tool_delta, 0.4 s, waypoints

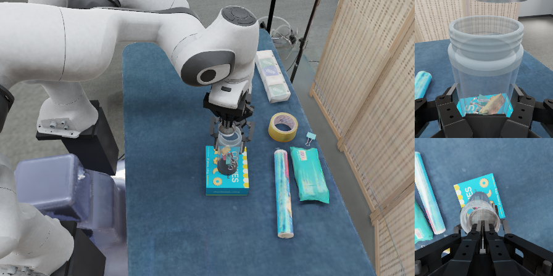R 55 696 548, -1 100 1, -95 -2 30, 2. L 67 836 555, -15 41 -90, -99 0 17, 65. Camera 999, 0 82 58, 100 0 0

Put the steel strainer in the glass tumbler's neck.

R493490505502500497498 L500500500500500500460
